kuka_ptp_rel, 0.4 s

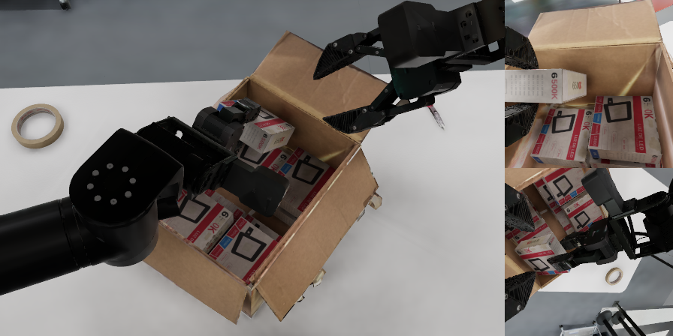R joints -56 -58 37 -113 -12 30 71, 517 -155 338, 28 61 -74, 90 8 42, 50. L joints -77 27 -93 -101 -20 35 -38, 589 -64 182, 60 -42 -69, -48 50 -72, 37. Camera 156 -13 838, 48 -7 -88, -14 -99 0

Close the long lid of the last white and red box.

R: GRIP(50.3)
L: PTP_REL {A1 2.55, A2 -1.41, A3 -1.24, A4 4.67, A5 -0.44, A6 -2.21, A7 3.42}
L: GRIP(19.6)
